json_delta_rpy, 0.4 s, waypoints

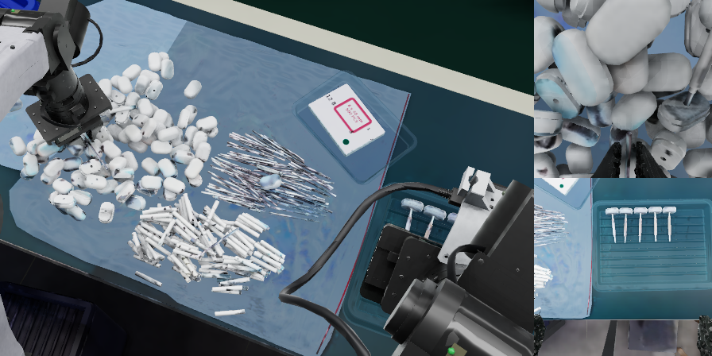R 273 -228 312, 48 -1 -88, -1 -100 1, 94. L 378 285 42, -2 -1 -100, 84 -54 -1, 12. Camera 66 -131 890, 38 15 -91, 37 -93 0

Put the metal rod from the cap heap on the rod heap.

{"right": {"position": {"x": 0.0, "y": 0.1, "z": 0.2}}, "left": {"position": {"x": 1.0, "y": 1.0, "z": -1.9}, "rotation": {"roll": 0.1, "pitch": -0.1, "yaw": 0.0}, "grip": 0.00}}
